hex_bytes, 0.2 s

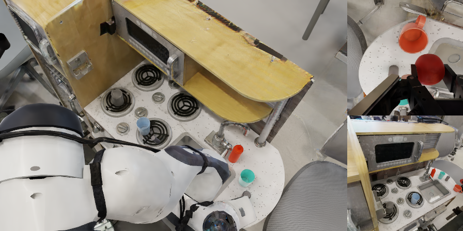R 134 1022 226, 11 95 29, -90 -3 43, 40. Camera 1149, 0 88 48, 100 0 0

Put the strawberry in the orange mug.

8677EB8F9800800800FFF
